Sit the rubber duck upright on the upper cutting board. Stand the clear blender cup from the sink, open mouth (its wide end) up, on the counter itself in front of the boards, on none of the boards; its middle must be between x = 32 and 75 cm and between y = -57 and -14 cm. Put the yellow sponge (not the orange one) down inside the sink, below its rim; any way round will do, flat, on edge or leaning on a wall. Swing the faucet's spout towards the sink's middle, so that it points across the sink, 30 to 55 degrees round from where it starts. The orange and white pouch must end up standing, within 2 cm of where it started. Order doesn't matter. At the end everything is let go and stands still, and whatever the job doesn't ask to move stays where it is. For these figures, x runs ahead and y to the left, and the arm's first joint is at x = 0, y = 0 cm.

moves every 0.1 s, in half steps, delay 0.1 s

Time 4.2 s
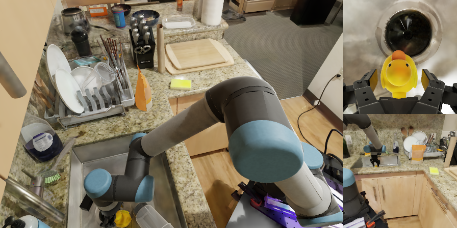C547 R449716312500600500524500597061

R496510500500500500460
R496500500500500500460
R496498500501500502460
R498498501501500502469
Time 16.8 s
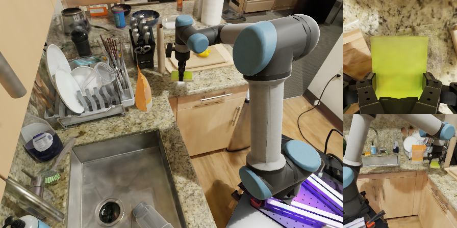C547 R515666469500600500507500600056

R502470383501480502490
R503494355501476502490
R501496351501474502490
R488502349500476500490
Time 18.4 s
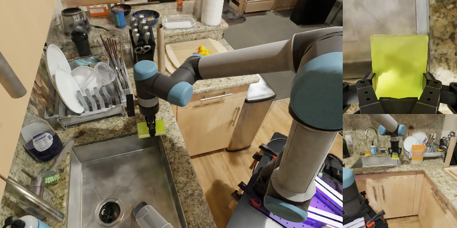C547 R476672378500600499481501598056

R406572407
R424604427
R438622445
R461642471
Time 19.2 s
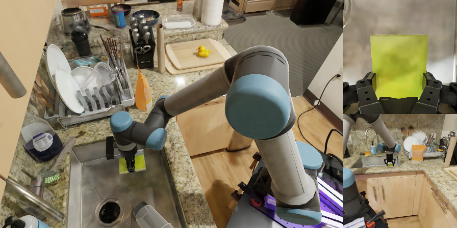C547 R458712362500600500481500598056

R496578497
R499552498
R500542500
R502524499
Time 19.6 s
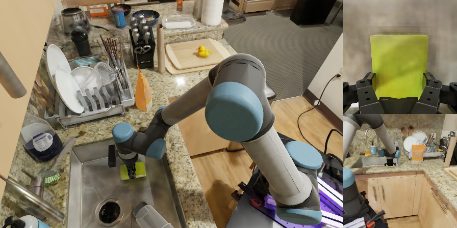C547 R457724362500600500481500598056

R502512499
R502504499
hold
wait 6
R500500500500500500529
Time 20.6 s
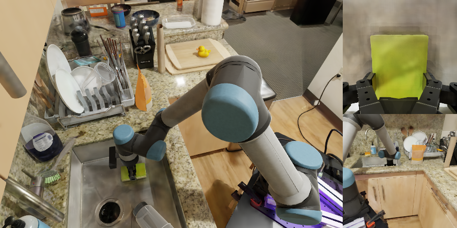C547 R458725362500600500481500598056

R500500500500500500529
R500500500500500500529
R500500500500500500523
R501478497500500500510
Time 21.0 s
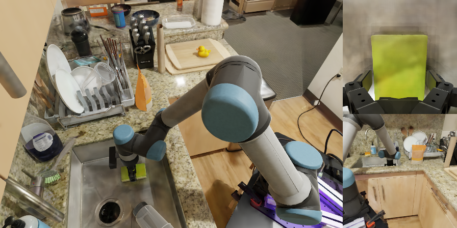C547 R458725362500600499481501598085

R500456496
R501410486
R502380478
R502354462
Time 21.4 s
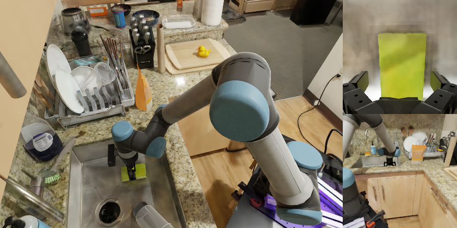C547 R459710359501600499481501598085

R502352453
R500356434501504518500
R499360423499508535500
R498370408498512547500
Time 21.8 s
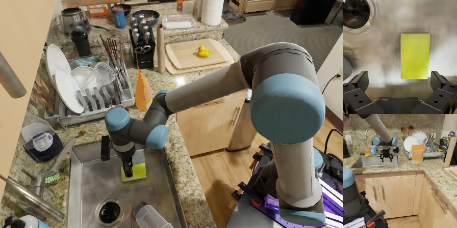C547 R459686347489599499484499599085

R498376401496512548500
R500386391497512545500
R502390387497512545500
R501392385496512543500
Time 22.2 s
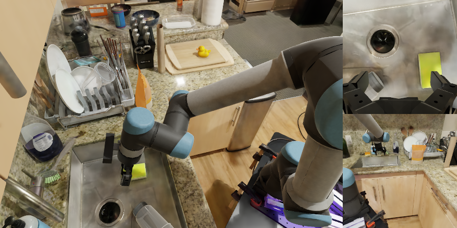C547 R459668330465594499491498600085

R501392385496512543500
R497390386495512546500
R492392386497512545500
R484394390496508543491
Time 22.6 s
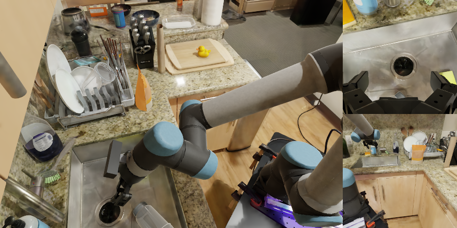C547 R458650310441580500499499600085

R477398394499506539491
R472410411500502534482
R470426423501502527491
R475450450501500518488
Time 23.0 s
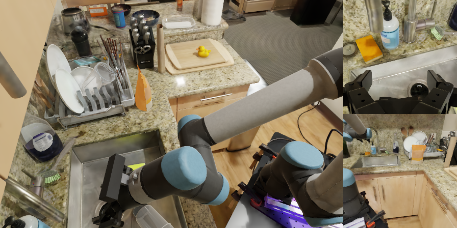C547 R453634293425566501502500600067

R481464465500500513500
R491482487499500507500
R494488494
R498494501
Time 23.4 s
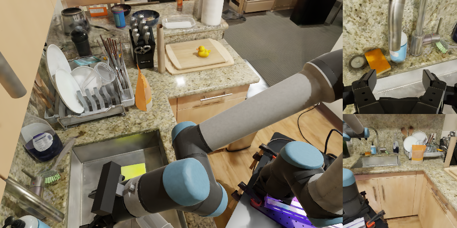C547 R451630289422562501502500600064

R498494501
R498496501
R498496501
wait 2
R478498498500500500495
R459498495500500500495
R429498491500500500488
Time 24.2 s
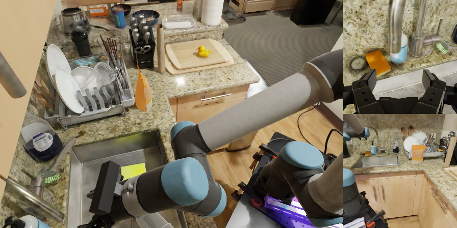C547 R448629288421562501502500600059

R416500491500500500492
R415502494502500499486
R427504499502500499492
R456504515502500499491
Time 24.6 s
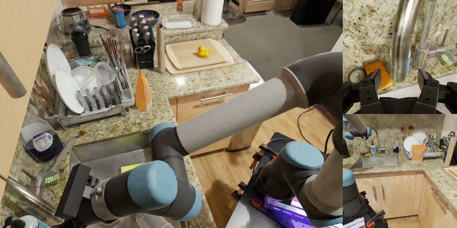C547 R433629287421562501502500600045

R477504529
R503504548
R515502560
R519500572
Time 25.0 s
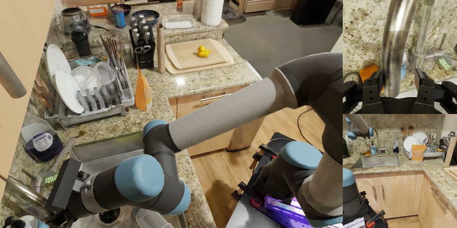C547 R432630293421562501502500600042

R515498574
R508498573
R506498574
R501498572
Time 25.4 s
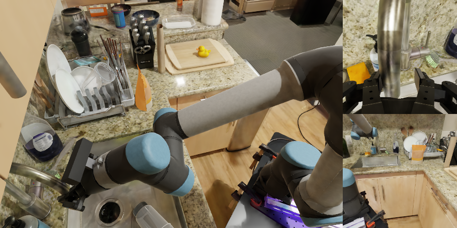C547 R434630307422562501501500600042

R499498573
R492498573
R489498572
R489498559
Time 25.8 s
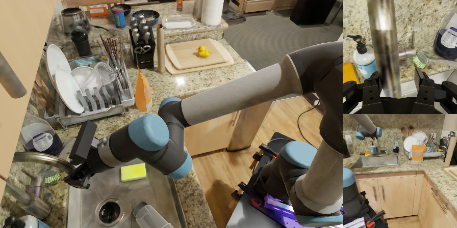C547 R432630319421562501502500600042

R491498546
R494498526
R497500515
R500500504
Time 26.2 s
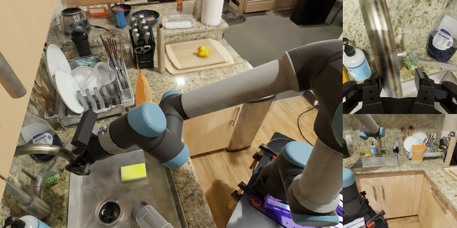C547 R431629323421562501502500600042

hold
hold
R523506501500500500518
R546512500500500500518
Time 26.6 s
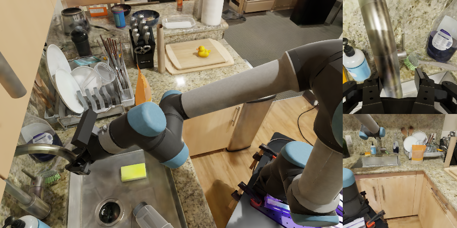C547 R432630323421562501502500600043

R573526497504494498540
R584536495510488497530
R577544490527466490525
R561546490539450483513
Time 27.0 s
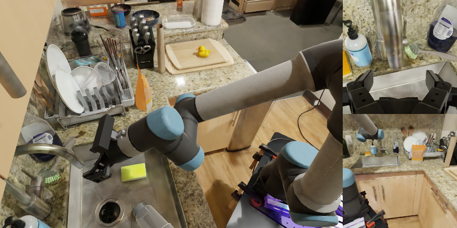C547 R445636322423564499494494600084

R543548488548438479500
R541554487548440479500
R540558485549438480500
R540560485549438480500
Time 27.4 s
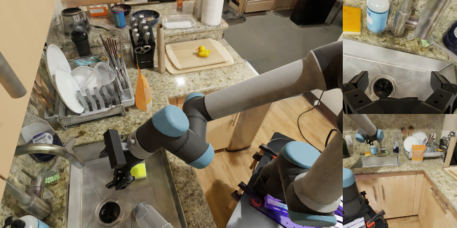C547 R453645320434575493456469584085

R540560485549438480500
R540560485548438479500
R540562485549438478500
R539564483549438478500
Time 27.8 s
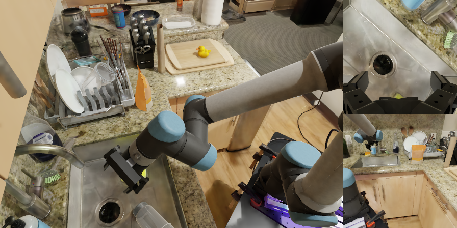C547 R459656318447585494424457549085

R537564484550438479500
R535564485548438479500
R534564486548438479500
R532566487548438479500
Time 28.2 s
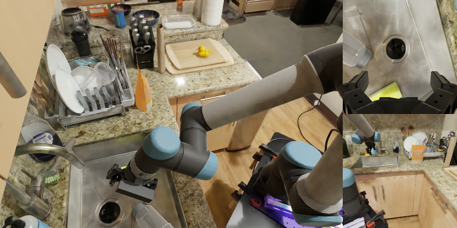C547 R466668316461592504408461497085

R532572487548438479500
R535578485548440479500
R542600484546442480500
R545618482544444481500
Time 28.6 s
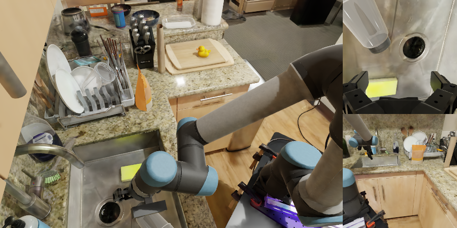C547 R471680314467593517412476459085

R540620485538450482500
R534606486534456484500
R522576490524470489500
R517556493519478492500
